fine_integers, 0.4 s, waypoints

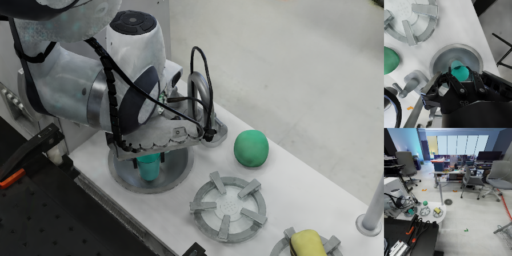R 535 180 8, 0 0 -100, -87 49 0, 47. Camera 160 -316 885, 44 44 -79, 71 -70 0
53488,17964,774,-15781,27149,46,4728

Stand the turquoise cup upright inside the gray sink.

54286,18020,-1015,-15651,27278,73,702
